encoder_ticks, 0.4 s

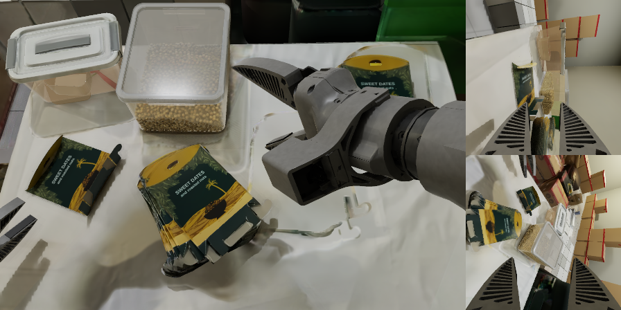R joints -74 -75 24 -131 7 1 66, 498 -176 371, 55 53 -64, 54 36 76, 108. L joints 117 37 -19 -106 -118 30 -15, 431 281 89, 86 -47 -21, 18 -11 98, 59. Camera 208 -178 826, 43 7 -90, 4 -100 -6
1207,1200,2327,560,2124,2054,2795,108,3384,2471,1832,847,707,2393,1874,59

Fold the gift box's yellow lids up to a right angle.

done
